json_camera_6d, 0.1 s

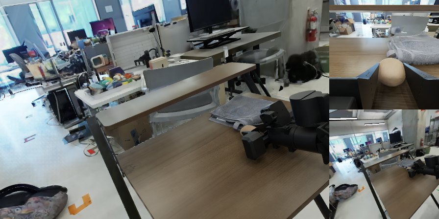R 249 62 604, -42 -2 91, 84 -37 39, 39. Camera 372, -21 -89 -40
{"arm": {"position": [0.249, 0.062, 0.604], "rotation": [-0.327, -0.930, -0.170, 0.844, -0.368, 0.389], "gripper": 0.039}}

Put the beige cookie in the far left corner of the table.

{"arm": {"position": [0.241, 0.053, 0.599], "rotation": [-0.329, -0.930, -0.165, 0.841, -0.368, 0.397], "gripper": 0.029}}
